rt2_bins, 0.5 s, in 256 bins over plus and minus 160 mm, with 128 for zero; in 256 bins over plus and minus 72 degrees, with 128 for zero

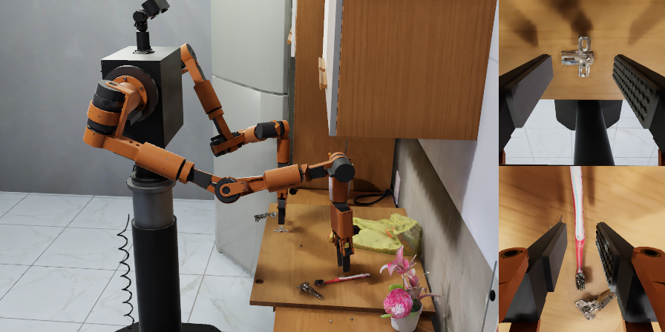R 644 -259 80, 10 3 -99, 35 -94 1, 26. L 444 49 74, 0 -1 -100, 1 -100 1, 53. Camera 536 -1772 932, -11 93 -34, 99 11 0

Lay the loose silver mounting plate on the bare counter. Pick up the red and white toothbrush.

0 115 128 98 127 132 129 156 127 132 101 128 128 128 154
